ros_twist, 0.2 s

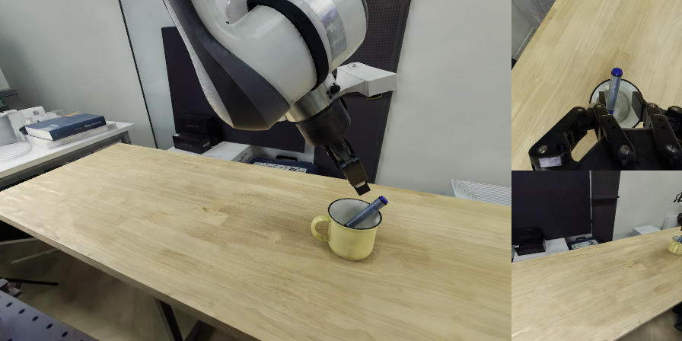R 500 -364 152, 21 -48 -85, -93 -36 -2, 40. Camera 78 -342 392, 81 34 -47, 35 -93 -6

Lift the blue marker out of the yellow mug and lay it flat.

twist: {linear: {x: 0.008, y: -0.026, z: -0.023}, angular: {x: -0.03, y: 0.01, z: -0.06}}
gripper: {position: 0.040}
